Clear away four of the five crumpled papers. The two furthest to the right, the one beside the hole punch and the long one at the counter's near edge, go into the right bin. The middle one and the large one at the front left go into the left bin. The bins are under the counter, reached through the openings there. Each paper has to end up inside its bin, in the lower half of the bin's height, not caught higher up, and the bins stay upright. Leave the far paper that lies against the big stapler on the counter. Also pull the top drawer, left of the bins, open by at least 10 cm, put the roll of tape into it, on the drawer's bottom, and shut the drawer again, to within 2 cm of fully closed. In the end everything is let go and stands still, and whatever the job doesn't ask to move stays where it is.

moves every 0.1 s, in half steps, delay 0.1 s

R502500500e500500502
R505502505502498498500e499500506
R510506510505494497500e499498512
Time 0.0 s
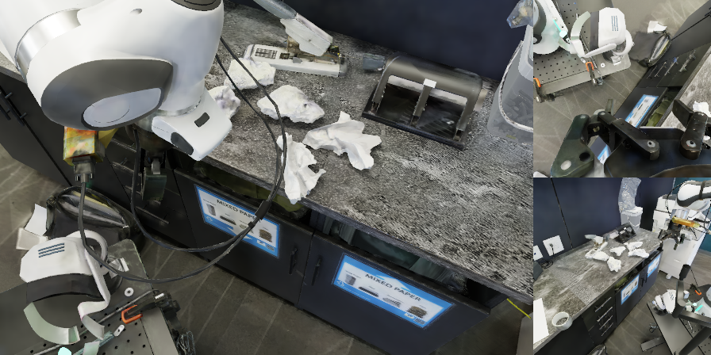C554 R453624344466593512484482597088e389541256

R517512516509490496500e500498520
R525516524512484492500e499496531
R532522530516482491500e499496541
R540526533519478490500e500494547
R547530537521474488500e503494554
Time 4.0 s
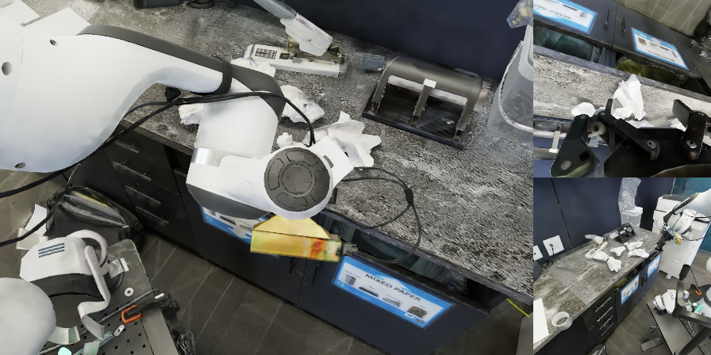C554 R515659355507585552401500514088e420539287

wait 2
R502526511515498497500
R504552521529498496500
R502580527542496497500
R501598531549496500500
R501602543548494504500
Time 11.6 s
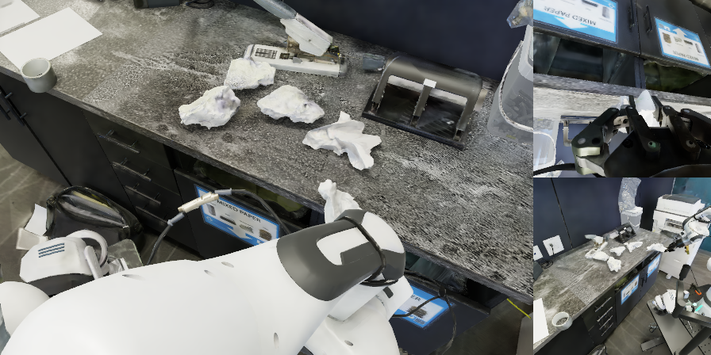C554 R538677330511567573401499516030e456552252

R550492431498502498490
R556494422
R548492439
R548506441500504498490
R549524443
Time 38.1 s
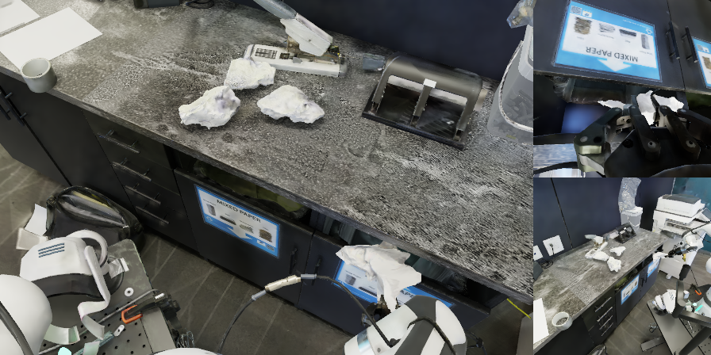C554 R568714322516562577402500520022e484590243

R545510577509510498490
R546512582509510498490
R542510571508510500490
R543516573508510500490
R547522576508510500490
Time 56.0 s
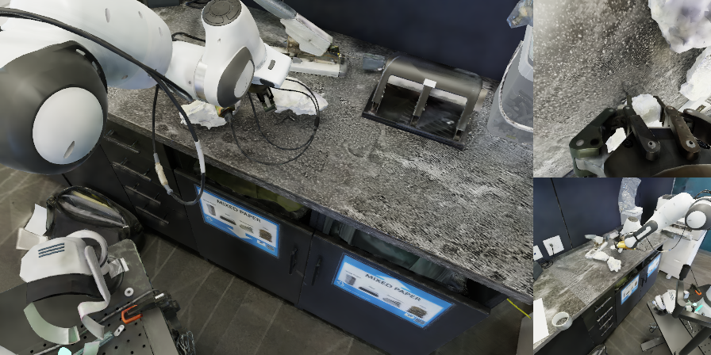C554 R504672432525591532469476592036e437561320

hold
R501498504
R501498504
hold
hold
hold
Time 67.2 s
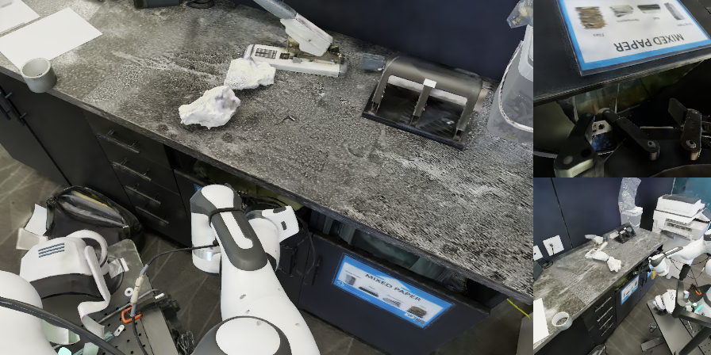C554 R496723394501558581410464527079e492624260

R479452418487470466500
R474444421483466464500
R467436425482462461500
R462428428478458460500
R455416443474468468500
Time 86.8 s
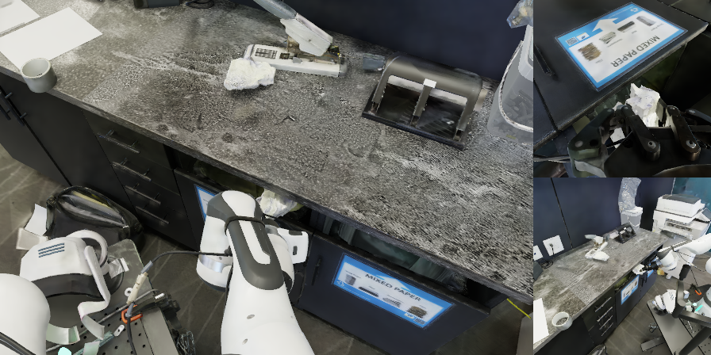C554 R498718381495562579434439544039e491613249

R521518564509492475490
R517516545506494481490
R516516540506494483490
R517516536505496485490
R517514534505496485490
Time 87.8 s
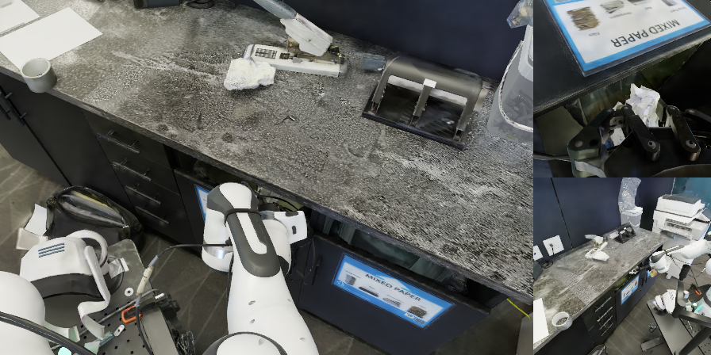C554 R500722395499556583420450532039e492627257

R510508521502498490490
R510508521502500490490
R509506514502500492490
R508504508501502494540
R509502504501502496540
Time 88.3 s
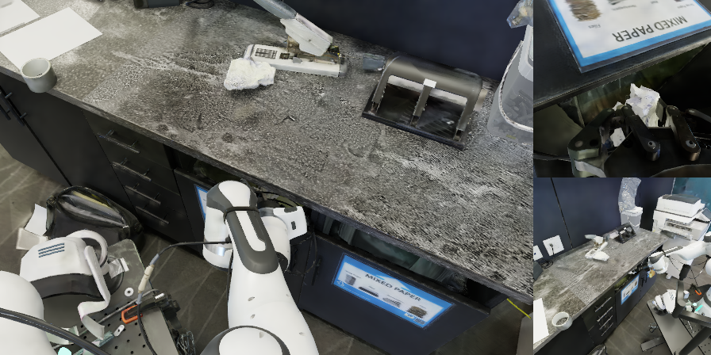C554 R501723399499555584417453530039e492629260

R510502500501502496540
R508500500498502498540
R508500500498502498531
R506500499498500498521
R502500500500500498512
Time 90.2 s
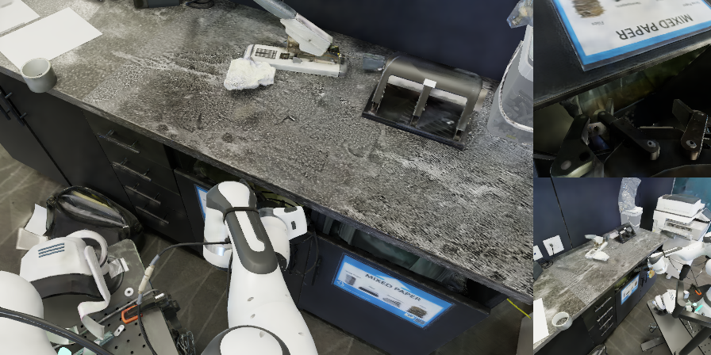C554 R502724399501554584416455530088e492630260

R493476431491484477500
R487466409485478474500
R483460398482474471500
R483462408483476476500
R475458410479472473500
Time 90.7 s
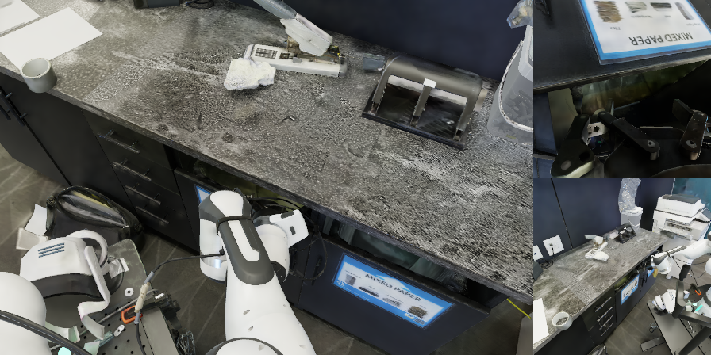C554 R502721390502557582408469524088e492623255

R466456413477466473500
R457452415474460470500
R453450416472456469500
R446444419467456472500
R446440421467458474500
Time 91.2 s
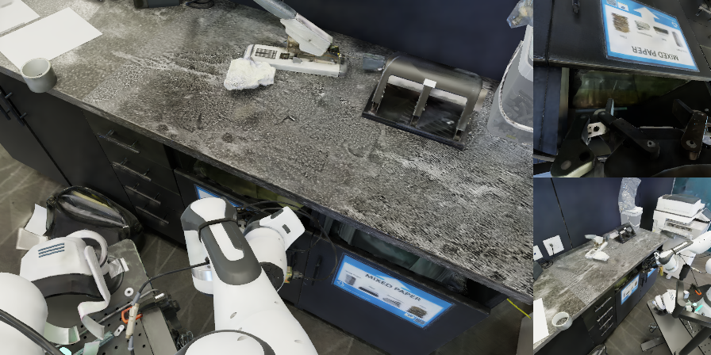C554 R498713379499564577401489508088e490604252

R439420431465468480483
R435400443464478486483
R426380455465490492468
R421370458462500498479
R420368456459506499465
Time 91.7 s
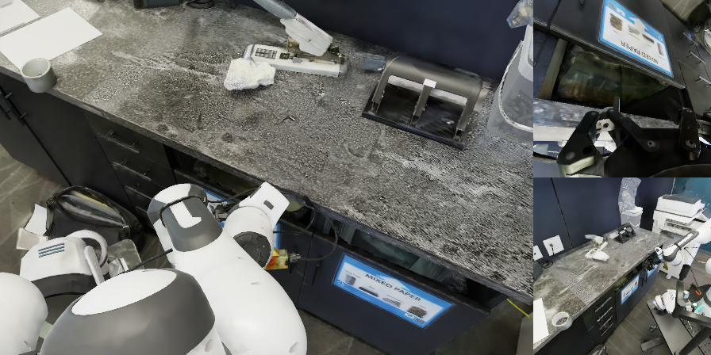C554 R488696375496571570400500494067e480577256

R421374450457508499472
R445426441460508497482
R471480436464508498493e368398531
R492518443472508498500
R500522461482508500500
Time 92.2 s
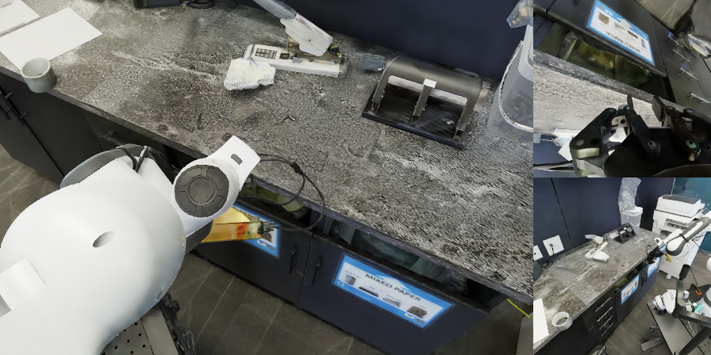C554 R477675374498580560400501495035e457551258

R503514476487506501500
R503508484491506504500
R505506487491506502500
R504504491493504503500
R503502495
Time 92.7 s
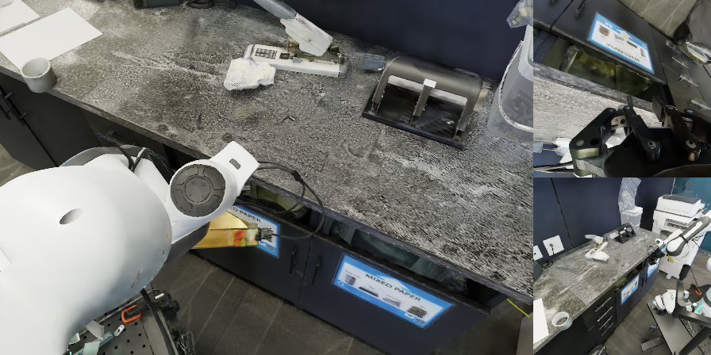C554 R477677370498583556400500497036e453549260

hold
hold
hold
R501498504
R501496504
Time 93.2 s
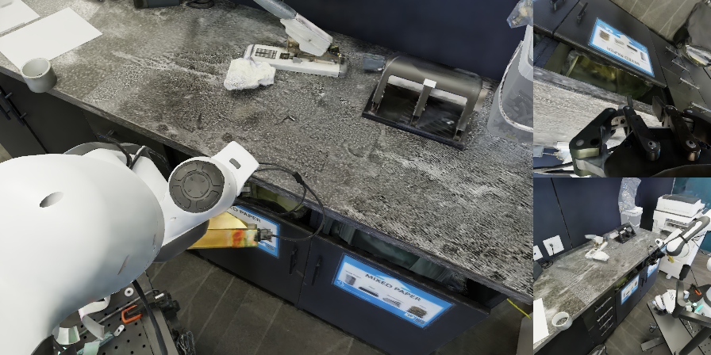C554 R477677369499584554400500498036e451547261

R499498504
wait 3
R494498507e504502499
R480498516502494502500e508504502
R460496532501488504500e513508505
R435492553500480508500e520512511
R409490568500472510500e529516517
R389492576497464512500e538522523
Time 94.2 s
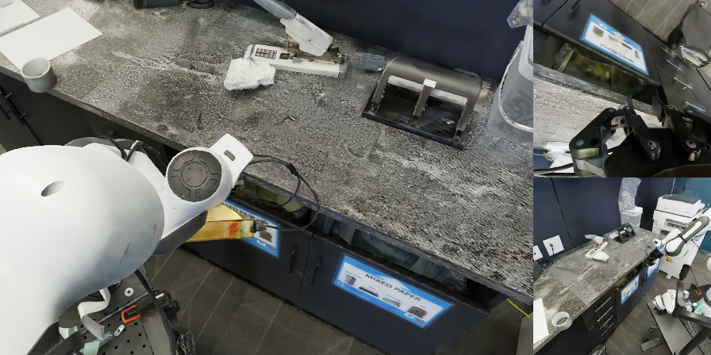C554 R471676374494584553400498492036e452548263

R373496577495460513500e545528528
R359500572491456512500e552534536
R349506565488452510500e556538545
R343514554484450507500e557544556
R342522541479448502500e557548568
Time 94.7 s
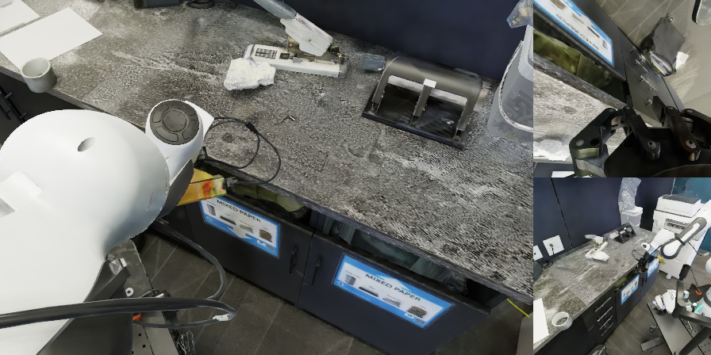C554 R446676386476587543406491466036e457551270

R348534530477450495500e554554579
R360544523476450487500e550558591
R373556517476454478500e543562602
R390568515478456471500e535566612
R408576519482460461500e523570622
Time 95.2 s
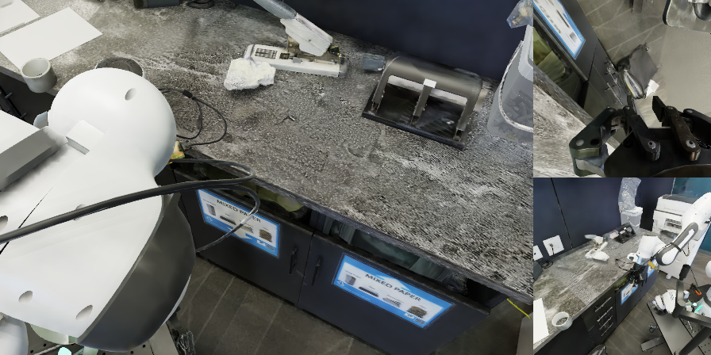C554 R418682390474595518421490440036e462557285

R423580526487464456500e511572627
R435584537494470452500e496574632
R444582549501474449500e483574633
R449580563510478447500e469576632
R451576573518480447500e456576627
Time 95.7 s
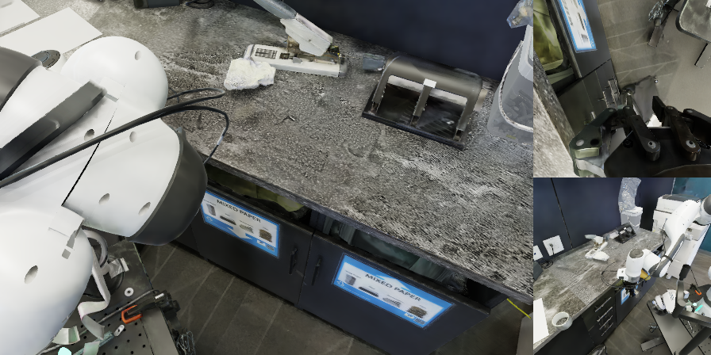C554 R406693395505599509435510425036e461566307

R448568581526482448500e444574623
R444560586531484453500e436572615
R438552587534486458500e430570604
R434544586537486463500e427566592
R430538579538488467500e425564582
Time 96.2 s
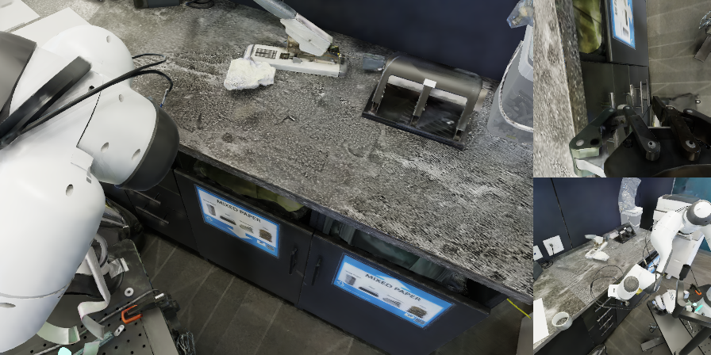C554 R399699411537588529450545426036e450575326

R428534568537488473500e427560570
R430532556533488479500e434554559
R437530544528488484500e444548549
R448532530521490488500e455540537
R460534516512492492500e469534528
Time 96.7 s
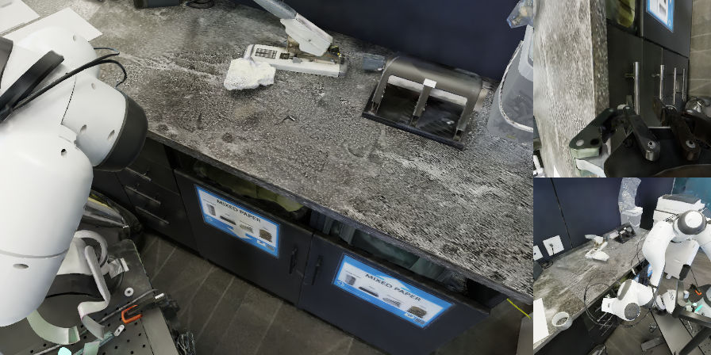C554 R389697425549571550463569438036e438582336

R473538502505492497500e482528519
R481540494500492498500
R484542488498492500500
R485544484498492500500
R483544482496492499500
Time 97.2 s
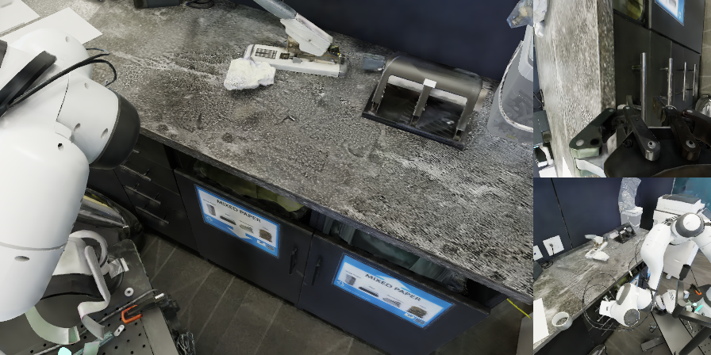C554 R387696428551568554465573441036e435584338

R483544482496492499500
R483540482496492501500
R487528487
R492512492
hold
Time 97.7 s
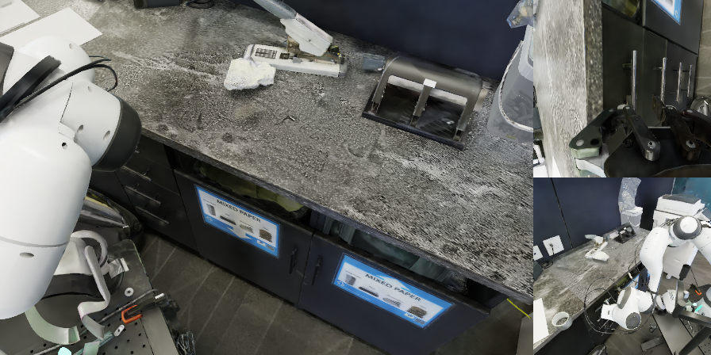C554 R385702426550568554467572439036e434587340

R500494500
R500492502
R502492502
R504492501
R506492501
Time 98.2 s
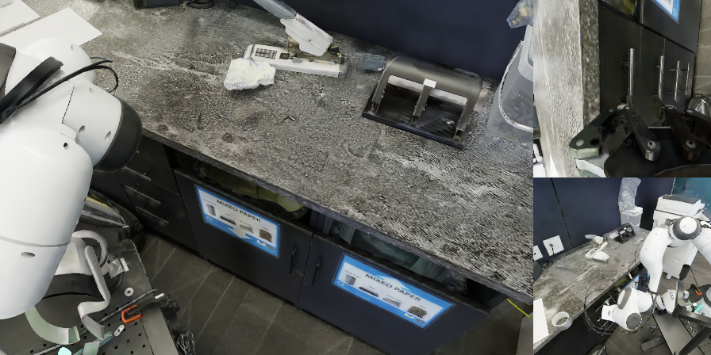C554 R384703426549569554467572438036e434587340

R506492501
R504494499
R501496496
R499498496
hold
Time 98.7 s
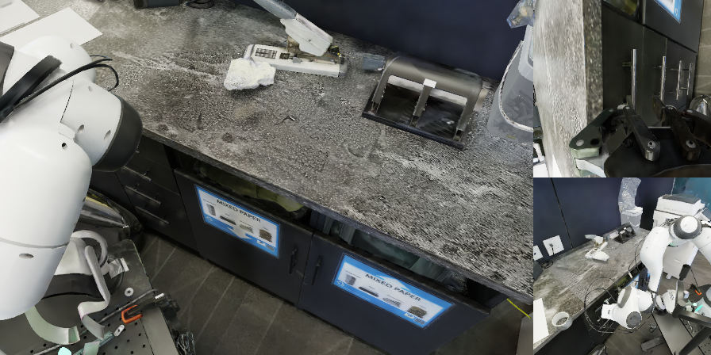C554 R385702427548569554467572439036e435586339

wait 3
R507520522
R513538544
R518552559
R512552558
R507558553
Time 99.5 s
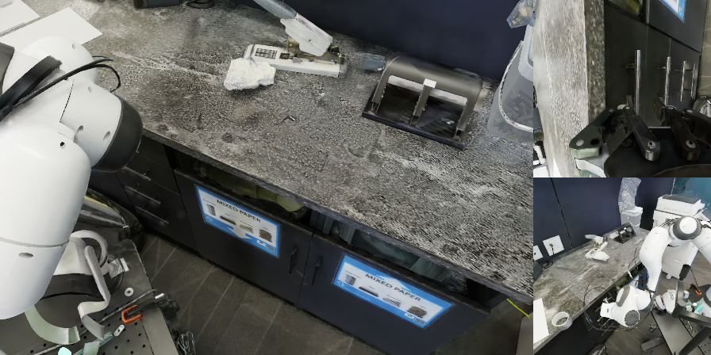C554 R388703430549568555467573440036e435587340

R505558544
R504556540
R505552534
R503548531
R499540524
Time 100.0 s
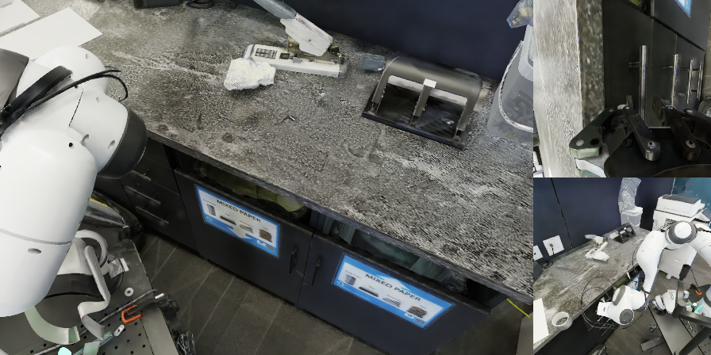C554 R391709436549568555466573440036e435592342

R497538522
R498536520
R500538520
R502540521
R500538518
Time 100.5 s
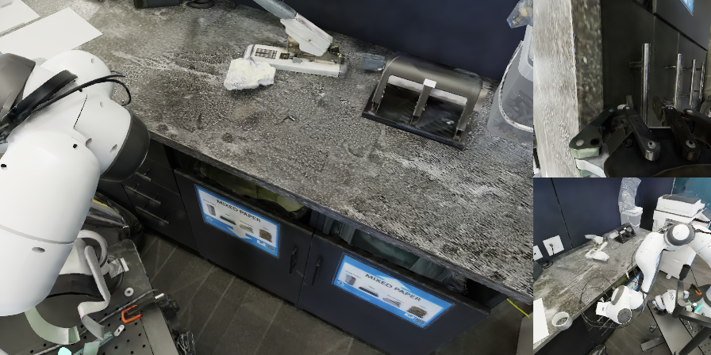C554 R392711438549568555466572440036e435595342

R497536516
R495532513
R494528511
R494526511
R492526508498500498464
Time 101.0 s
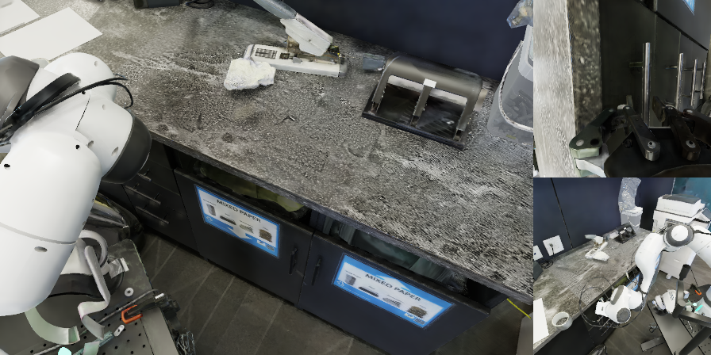C554 R393713439548568555466572440036e435596343

R494526507498500498464
R495520505498500498468
R500510502498500498478
R502502500500502500487
R502502500500502500487
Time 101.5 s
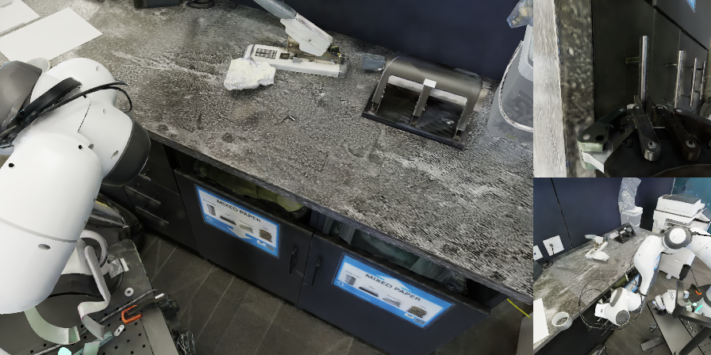C554 R392716440549568555467572439013e434599344

R502502500500502500487
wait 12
R487504475490500506490
R473504447481500512490
R467504435477500513490
R452506410471500520490
R442506391466498523490
R442506391468498524490
R438506382470496524490
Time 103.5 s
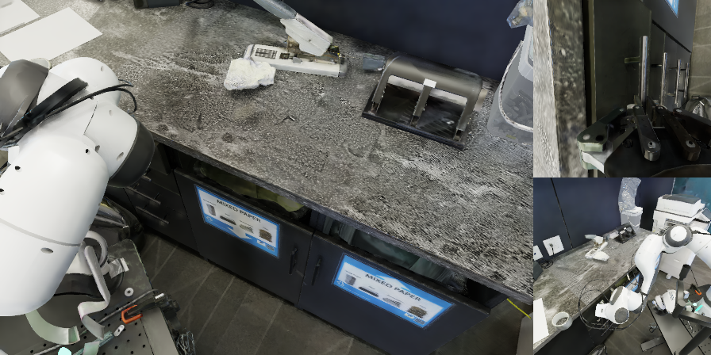C554 R388716434545576547464564432013e436598343

R435506377473496523490
R439506384475496521490
R435506377477496520490
R434506373479496520490
R438506382482496519490
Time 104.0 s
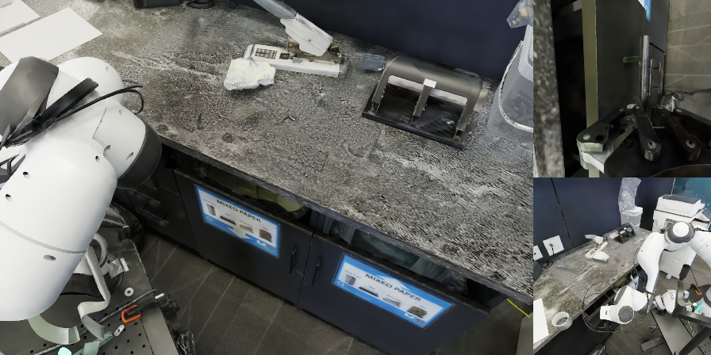C554 R381716421539583539460554426013e440596341

R435504377486498517490
R434504373488498516490
R438504382488500516490
R435504377489500514490
R436504380489500514490
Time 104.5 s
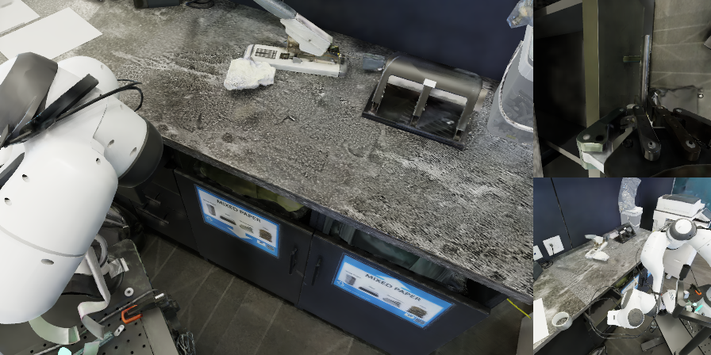C554 R374716408534587536460549423013e441593340

R439504384491500514490
R450504403491500512490
R454504412491502512490
R458504421492502510490
R461504424492502510490
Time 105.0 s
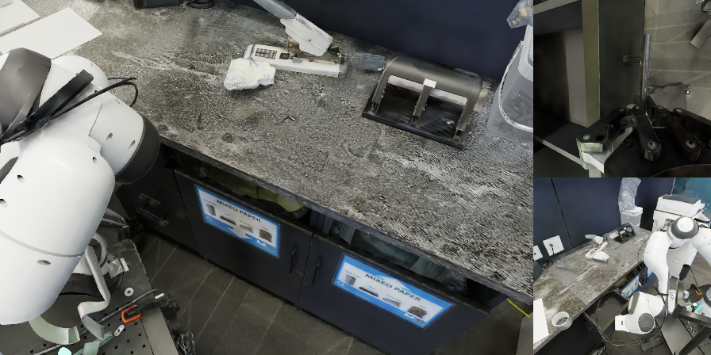C554 R368716397531588535459546421013e440591339

R462504428492502510490
R464504431492502508490
R465504433492502508490
R467504435492502508490
R467504437492502508490
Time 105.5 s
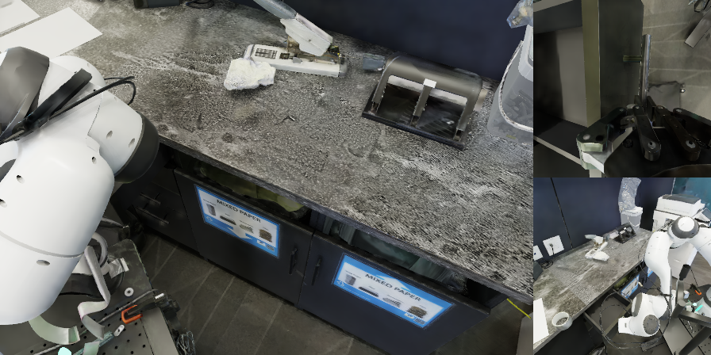C554 R365716392530589535459545421013e440590339

R469504438492502508490
R471504445492502507490
R474504449492504507490
R475504454492504507490
R477504456494504507490
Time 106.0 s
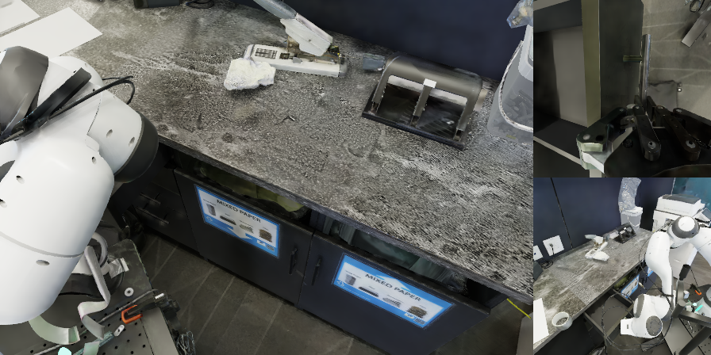C554 R364716390529589535459544420013e440590339

R479504456494504507490
R479504456494504507490
R478504458494504507490
R478504458494504507490
R478504458494504507490
R483504468495502505490
R487502475
R491502484498502502514
R495500493498500502508
R495490493494500507513
R499480496493498513505
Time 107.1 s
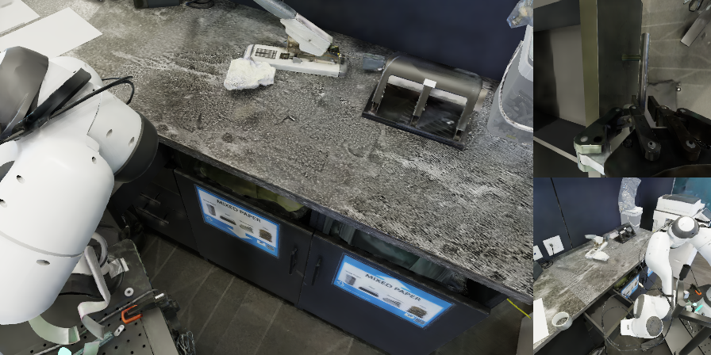C554 R363716389528590534458544420022e441590339

R498460489486498526500
R498442479480496537500
R499428475478496544500
R500422473480494547500
R497422475481494549500
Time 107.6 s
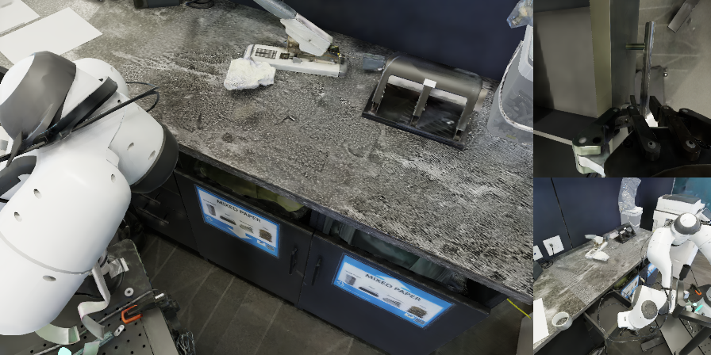C554 R360710391510595528454530416026e450590334

R491422476483494550500
R488422491483494550500
R486422507483496548500
R487428530483498539515
R489434551483498533515
